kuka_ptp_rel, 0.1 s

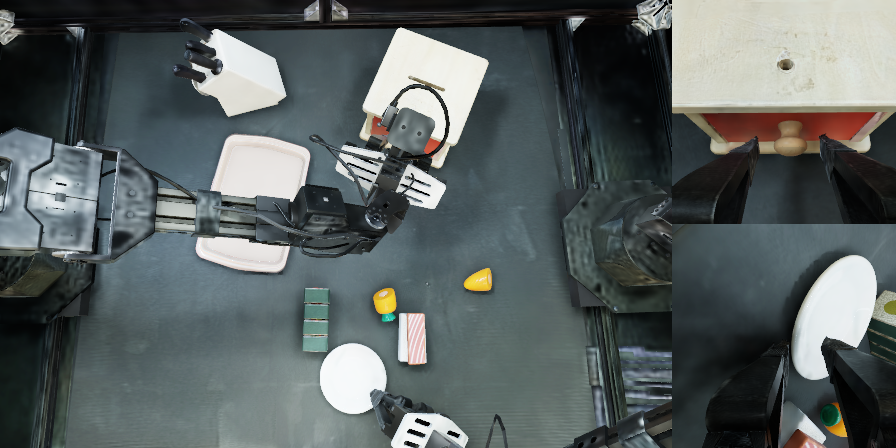R joints 47 27 19 -60 50 30, -219 -75 21, 33 57 -75, 36 66 66, 19. L joints 0 43 -15 65 56 -102, 161 -113 68, 75 -33 -57, -41 -91 0, 39. Camera -98 -3 701, 21 -1 -98, -2 -100 1

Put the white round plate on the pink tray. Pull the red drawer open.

R: GRIP(17.9)
L: PTP_REL {A1 -0.02, A2 0.12, A3 -0.06, A4 0.02, A5 0.00, A6 -0.05}
L: GRIP(38.0)
